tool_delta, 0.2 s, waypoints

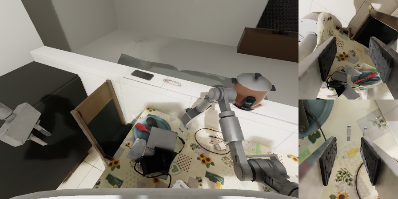R 230 715 556, -17 95 25, 82 0 57, 29. L -512 605 377, 29 96 4, -12 0 99, 42. Base. Camera 850, -1 68 73, 100 1 0

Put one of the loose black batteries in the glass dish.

R497499459500500500507 L500500500500500500501 B500500500
